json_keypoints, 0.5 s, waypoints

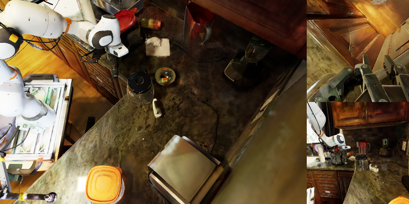R 435 204 432, -4 -33 -94, -1 94 -33, 30. Camera 635 -477 1446, 1 45 -90, 100 -2 0
{"arm": {"points": [440.6, 243.7, 545.4, 435.7, 180.2, 440.7, 435.0, 226.9, 424.2]}}

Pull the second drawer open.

{"arm": {"points": [312.1, 257.6, 456.6, 355.4, 212.2, 351.3, 321.9, 245.1, 335.1]}}
